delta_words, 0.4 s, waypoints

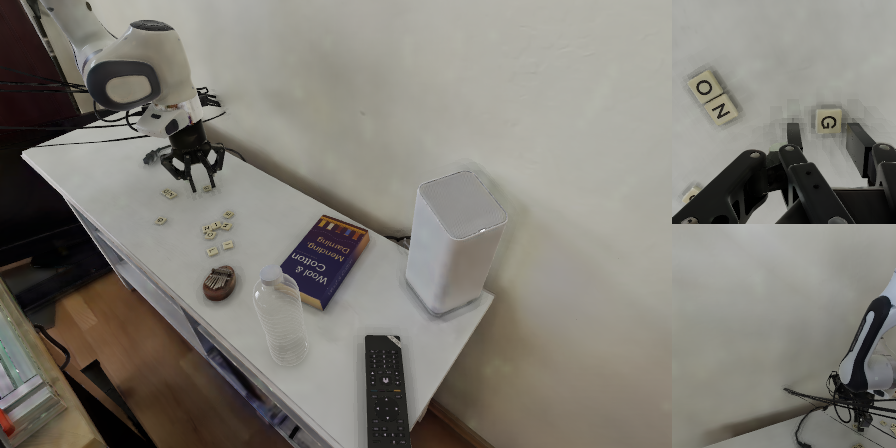R -329 539 700, -2 100 -1, 92 2 38, 35. Camera 563, -2 70 72, 100 3 0

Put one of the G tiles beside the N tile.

R right 6 down 10 away 6 tipaway 1 tipright 1 close 1
